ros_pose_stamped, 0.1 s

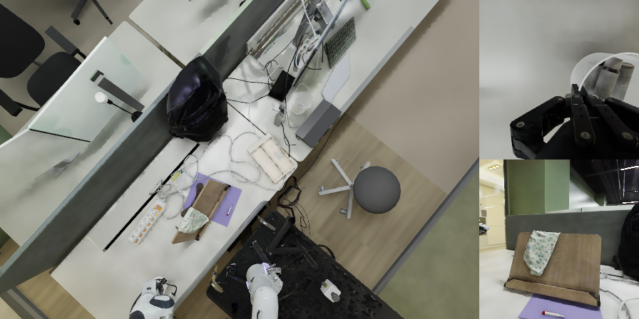R 421 392 93, 0 13 -99, 2 99 13, 4. Camera 484 -412 1295, 4 -5 -100, -77 -64 0
pose: {position: {x: 0.4205, y: 0.3916, z: 0.0926}, orientation: {x: 0.008, y: 0.998, z: 0.067, w: 0.000}}
gripper: {position: 0.0044}

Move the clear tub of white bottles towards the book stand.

pose: {position: {x: 0.4319, y: 0.4053, z: 0.0739}, orientation: {x: 0.004, y: 0.998, z: 0.067, w: 0.001}}
gripper: {position: 0.0002}
